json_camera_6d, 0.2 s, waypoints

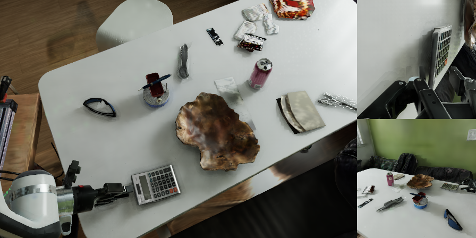R -163 230 838, 82 1 57, 48 -55 -68, 39. Camera 897, 0 -45 -89
{"arm": {"position": [-0.163, 0.230, 0.838], "rotation": [-0.310, -0.834, 0.456, 0.478, -0.551, -0.684], "gripper": 0.039}}

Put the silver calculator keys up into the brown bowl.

{"arm": {"position": [-0.147, 0.226, 0.850], "rotation": [-0.308, -0.848, 0.431, 0.479, -0.530, -0.700], "gripper": 0.038}}
